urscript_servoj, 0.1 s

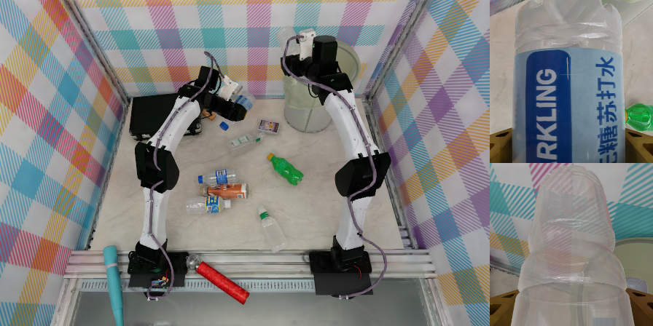R joints 13 117 126 -30 -5 -4, 581 -158 374, 89 29 -34, 32 -95 4, 61. L joints -20 129 128 -53 27 8, 503 38 198, 33 -61 -72, -66 -70 29, 61. Camera -159 -1 970, 50 1 -87, 0 -100 -2
servoj([0.2296, 2.0334, 2.2039, -0.5166, -0.0844, -0.0733]) # right
rq_move(88) # right
servoj([-0.3578, 2.2491, 2.2317, -0.9220, 0.4722, 0.1323]) # left
rq_move(88) # left

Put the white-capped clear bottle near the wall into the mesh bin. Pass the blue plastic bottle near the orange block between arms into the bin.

servoj([0.1733, 1.9793, 2.1330, -0.3351, -0.0583, -0.0534]) # right
rq_move(151) # right
servoj([-0.3811, 2.1660, 2.2615, -0.8979, 0.5387, 0.0097]) # left
rq_move(152) # left
